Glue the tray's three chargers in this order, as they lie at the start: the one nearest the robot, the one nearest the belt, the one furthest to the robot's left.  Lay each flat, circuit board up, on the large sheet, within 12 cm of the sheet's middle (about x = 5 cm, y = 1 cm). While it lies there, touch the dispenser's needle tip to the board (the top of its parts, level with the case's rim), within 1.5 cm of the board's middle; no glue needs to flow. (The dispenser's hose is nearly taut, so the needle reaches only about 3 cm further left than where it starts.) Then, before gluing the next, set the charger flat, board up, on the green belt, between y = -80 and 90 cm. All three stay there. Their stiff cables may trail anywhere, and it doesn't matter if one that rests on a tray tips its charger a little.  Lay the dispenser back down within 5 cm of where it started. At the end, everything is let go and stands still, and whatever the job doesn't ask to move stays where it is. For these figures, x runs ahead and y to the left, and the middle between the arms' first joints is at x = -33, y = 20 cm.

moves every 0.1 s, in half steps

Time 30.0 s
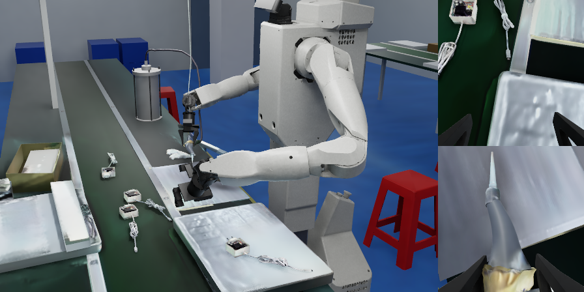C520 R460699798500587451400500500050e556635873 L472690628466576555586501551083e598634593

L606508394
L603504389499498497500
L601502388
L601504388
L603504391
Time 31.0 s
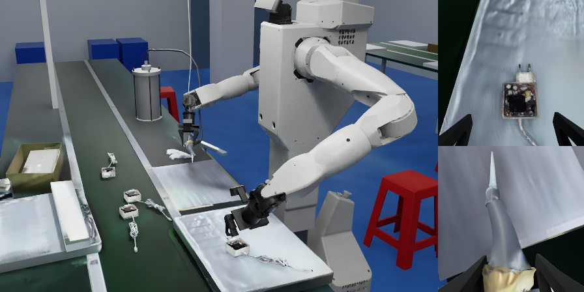C520 R460699798500587451400500500050e556635873 L514689581466578553585501553083e625601583

L532504471
L523502483
L513500488
L508502495
L504502500
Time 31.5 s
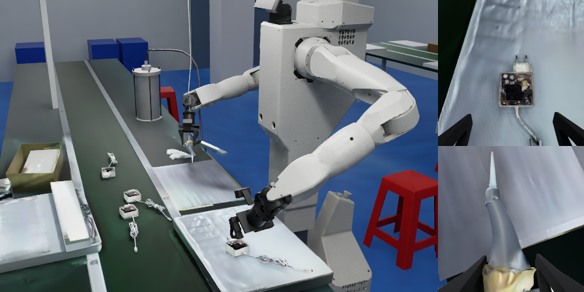C520 R460699798500587451400500500050e556635873 L517689579466577554585501552083e626598582

L504502501
L504502500
L504502500
L504502501
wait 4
L497518507
L494536515
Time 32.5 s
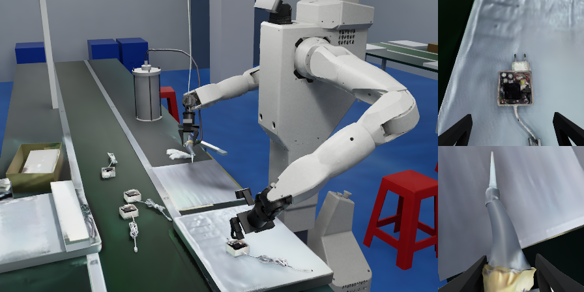C520 R460699798500587451400500500050e556635873 L517690579467577554585500552083e626598582

L490556526502500501500
L487570540
L484566537
L482556530
L481544523501498503496
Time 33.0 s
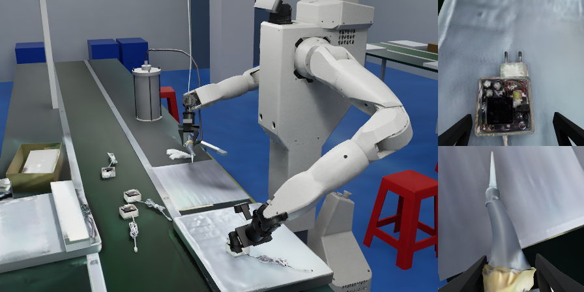C520 R460699798500587451400500500050e556635873 L516706587468576556586499551083e624612586

L478534518
L486520510500498500465
L490506503500500500468
L496498500500500500481
L496498499500500500489
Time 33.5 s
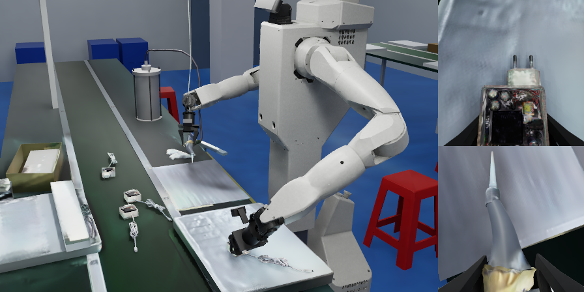C520 R460699798500587451400500500050e556635873 L514710588467576556586499552059e623616587

L496498500499500502489
L496498500499500502489
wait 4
L500476500
L500450500
L492434527
L481430551
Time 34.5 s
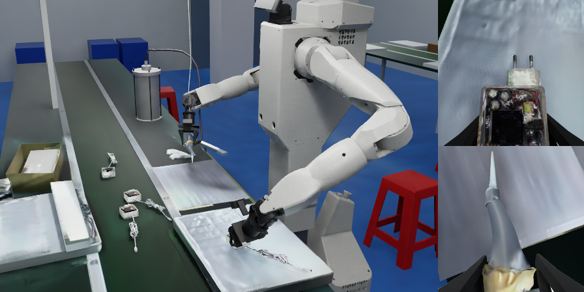C520 R460699798500587451400500500050e556635873 L513701590467577555585500552059e624611585

L472458598500504500490
L468486627
L462502646503506499490
L460502652504506500490
L458500647504506501490
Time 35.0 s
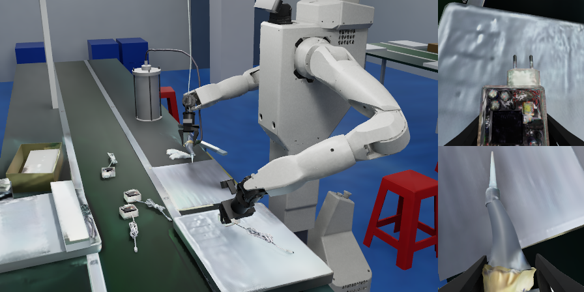C520 R460699798500587451400500500050e556635873 L506699620470578555587498550059e623616587

L451490642503504503490e475582531
L452490640e471588536
L455494648505504504490
L461498650506506502490
L456494646504506501490
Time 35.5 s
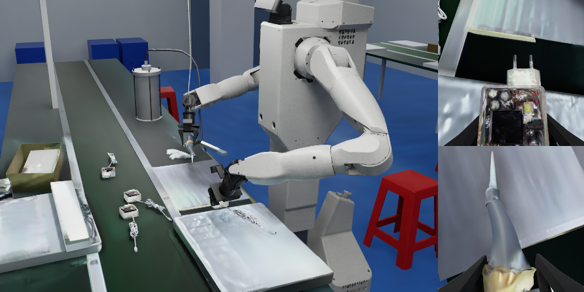C520 R460699798500587451400500500050e556635873 L496700654472578556588498547059e614636596

L449486641
L447484642502504505490
L452486644503506503490
L455488643504504501490e428580571
L452486644503504503490e426576577
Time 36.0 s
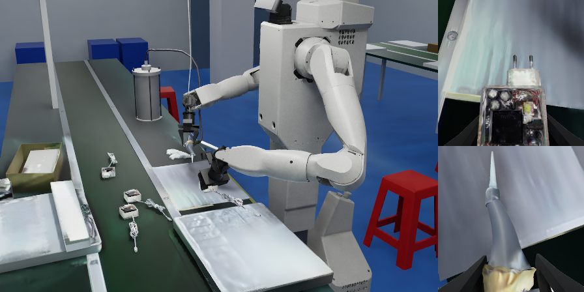C520 R460699798500587451400500500050e556635873 L487699683473578556589499545059e601652608

L451488648
L453492655504506501490e415564586
L451494655504506501490e412558593
L451510653e418554600
L450524652e423552608
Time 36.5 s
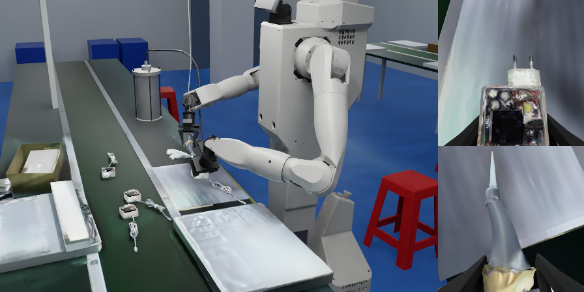C520 R460699798500587451400500500050e556635873 L476700717473577558591500542059e583667628

L458544642e438546609
L465554634e449540607
R503500482 L475554602e466530585
R503502463502502501490 L480550570
R503502439 L486544537
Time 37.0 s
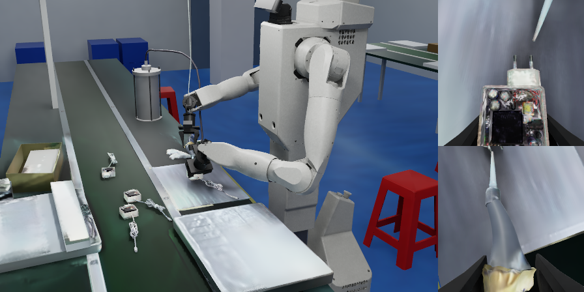C520 R461700794500588452400501501050e554636872 L470713741474577559591499542059e574674647

R505500425503500503490 L490544520
R500504432 L496526511
R498506442 L500508506
R495514457 L500496506502500501522
R497516463 L500496506502500501522
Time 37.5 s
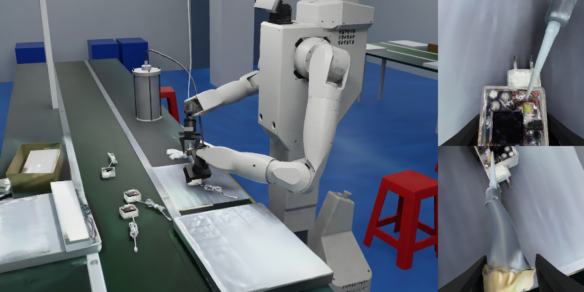C520 R462703780500588453400500500050e550640869 L468719741473577557590500543070e573675649

R498510478 L500496506502500501517
R494502493 L500498504
R496500500
hold
hold
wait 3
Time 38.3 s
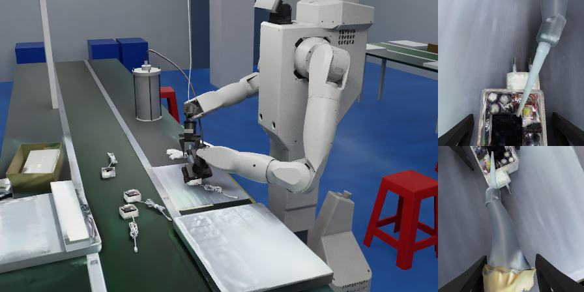C520 R462704778499588453400499501050e550642867 L468718742473577558590500543079e573675650

R496504492503498499490
R496510483
R492512486
R495514496
R498510499
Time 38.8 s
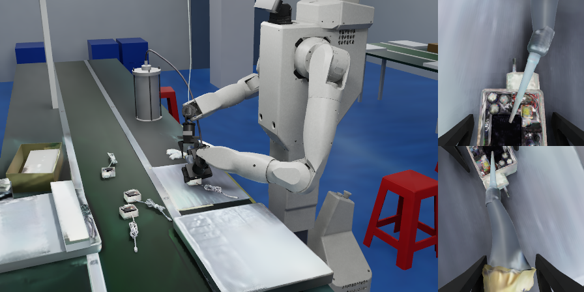C520 R461706776500589454400500500050e547643866 L468718742473577558590500543079e573675650

R502508501
R502506501
R502506501
R502506501
R502506501
R502504501
hold
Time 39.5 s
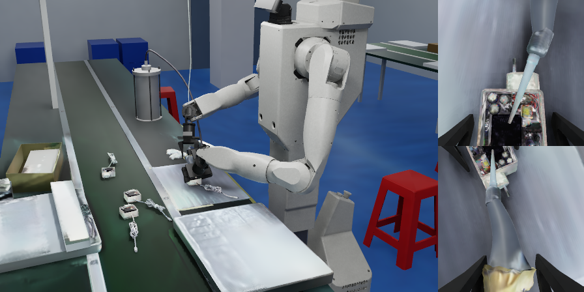C520 R461706776500589454400500500050e547644866 L468718742473577558590500543079e573675650

hold
hold
R500486511 L502502501500500500468
R499468521 L500502500500500500468
R498464546 L500502500500500500480
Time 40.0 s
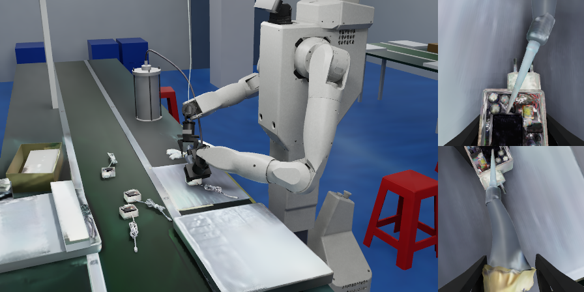C520 R460705778499589454400499501050e548643866 L468718742473577558590500543059e573675650

R500466562 L502502501500502500489
R501478577 L502502501500502500489
R506488581 L498502499500500500489
R510496566 L498478495
R510496548 L496454492
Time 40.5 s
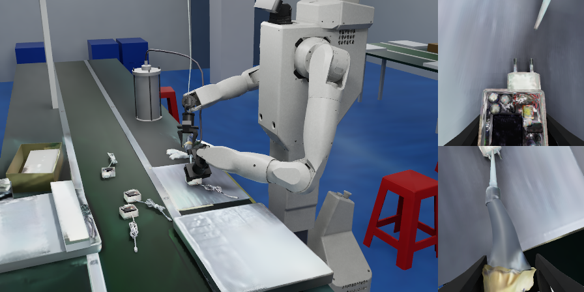C520 R459699796498589454400499501050e553635873 L469717742473577558591500542059e572675650

R508496520 L468440488
R504494506 L434434484
R503494499 L388454480
R503494499 L364474488
R503506482494498498490 L357490495
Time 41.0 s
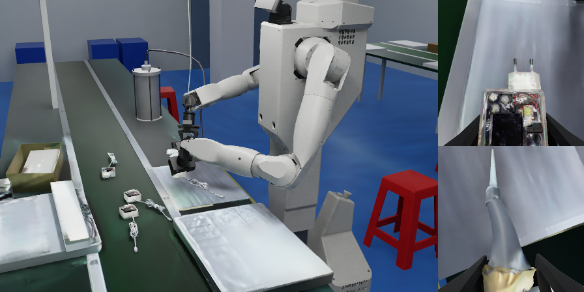C520 R459699798499589454400499501050e555634874 L452709738473577558590500543059e559671650

R505516463493498497490 L359490501
R504526444490500498490 L358486498
R501528434489500502490 L358484496
R499532429489500502490 L372492499e401446565
R499532429489500500490 L386498502e410444569
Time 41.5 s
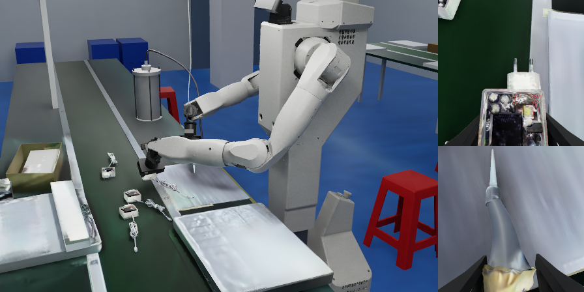C520 R462708786501586449400501499050e553641869 L419710736473577558590500543059e534660663

R494532447491500501490 L424522504
R491530462492502504490 L455538507
R492532480 L480550501
R498534489 L492550504
R496518494 L496530499
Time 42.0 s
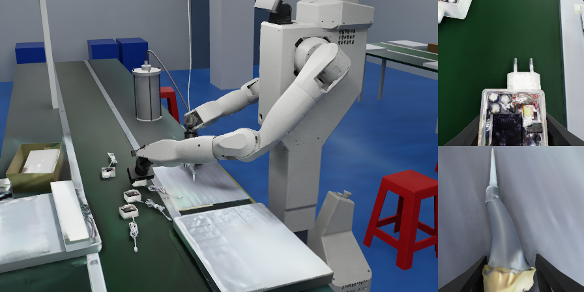C520 R463717778501583445400500500050e553648863 L408718737473577558591500542059e524653674

R493502495 L498508499
R495498496500500500529 L498500499498502499522
R497500497500500500529 L500500500498502499522
R497500497499500502526 L497498501499500502516
R500502500500500500507
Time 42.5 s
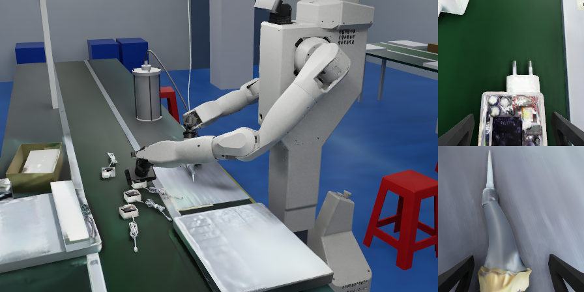C520 R461717777499583444400499500077e552648862 L408719737473577558591500542079e524653674

R504502500
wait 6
R500482506 L503482497
R500462513 L505464493
R500444522500500500507 L506442485500500500505
R502436524500500500507 L508434478499500497505
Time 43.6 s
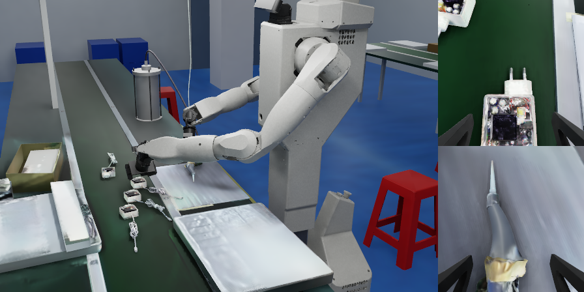C520 R461709779499582443400499500082e553646865 L409711737473577558591500541081e525654670

R502430522500500500508 L508426473501500498508
R506428519503498499505 L505424474500500500505
R508442514503498499505 L503438482500498500505
R505454510 L503452486
R504480506 L505476493
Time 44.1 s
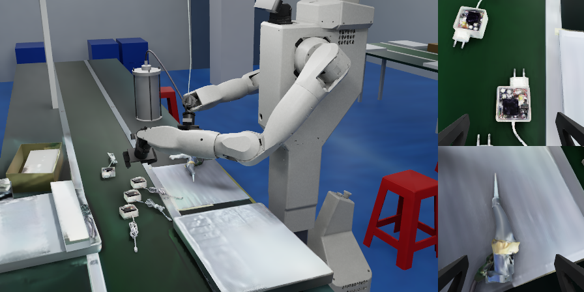C520 R460694783499583444400499500089e553639870 L409696732472577558591501542088e526653662

R506496502 L503494497
R504502501
hold
hold
hold
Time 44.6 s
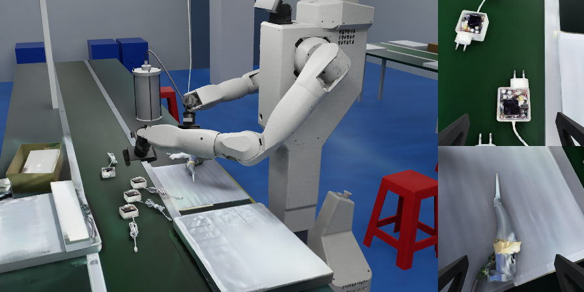C520 R461694783499583444400499500089e553639870 L409695732472576558591501542089e526652662

hold
hold
hold
hold
hold
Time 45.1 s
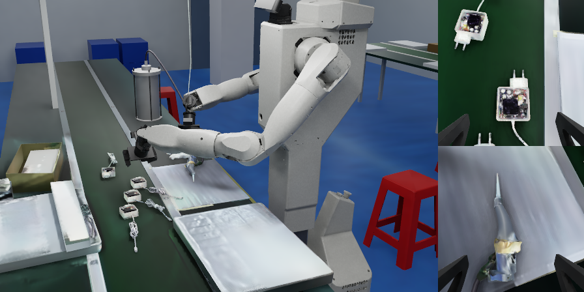C520 R461694783500583444400499500089e553639870 L409695732473577558591501542089e526652662

hold
hold
hold
hold
hold
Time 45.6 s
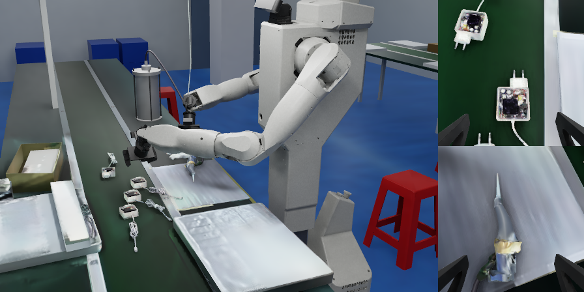C520 R461694783500583444400499500089e553639870 L409695732473577558591501542089e526652662

done
